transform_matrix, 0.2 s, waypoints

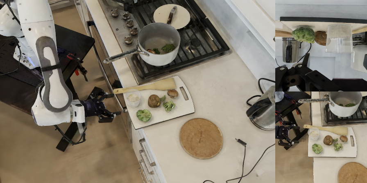R 601 -174 80, 66 67 -34, -71 70 0, 87. Camera 899 -623 1083, -21 47 -86, 91 41 0
matrix: -0.244 -0.709 0.661 0.601 -0.240 0.705 0.668 -0.174 -0.940 0.004 -0.342 0.080; gripper: 0.087

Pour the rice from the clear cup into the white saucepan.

matrix: -0.246 -0.709 0.661 0.604 -0.241 0.706 0.666 -0.161 -0.939 0.005 -0.344 0.075
